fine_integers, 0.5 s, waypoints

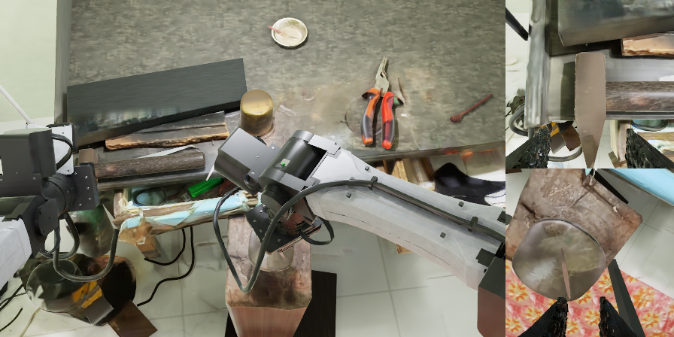R 253 -35 81, 3 0 -100, 40 -92 2, 23. L 386 289 67, 57 -1 -82, -1 -100 1, 50. Camera 25 30 836, 41 -3 -91, -11 -99 -1
25302,-3494,8071,30670,6353,521,2277,38559,28854,6749,29874,-95,9388,5042

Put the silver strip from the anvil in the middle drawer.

24986,-2268,7571,30831,6242,215,2184,39112,28694,6097,29905,47,9493,4981
